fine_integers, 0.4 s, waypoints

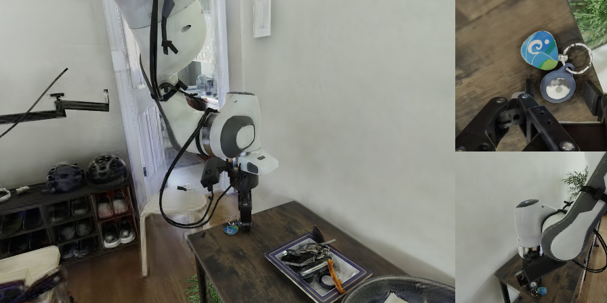R 587 183 13, 0 -1 -100, 46 89 -1, 55. Camera 291 -365 433, 40 86 -33, 90 -44 -5
58653,18342,1269,-7488,-30502,106,5528

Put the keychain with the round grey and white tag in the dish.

58713,18311,1269,-7472,-30470,69,1567
